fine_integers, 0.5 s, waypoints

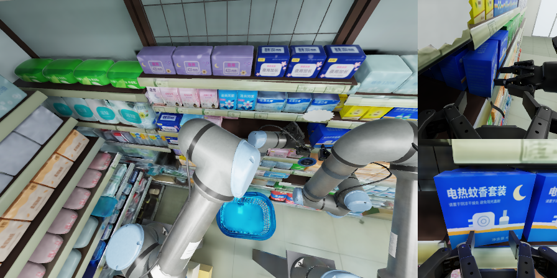R 570 -465 15, 96 -1 -26, -1 -100 0, 54. L 546 -334 83, 33 -86 -38, -93 -35 0, 85. Camera 68 1 765, 53 18 -83, 19 -98 -10
56958,-46529,1499,24945,-53,19021,5445,54648,-33391,8268,18037,-12481,12061,8488

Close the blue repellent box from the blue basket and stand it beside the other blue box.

58137,-46364,2093,24993,-41,18940,6441,54004,-31612,9639,18017,-12483,12107,8488
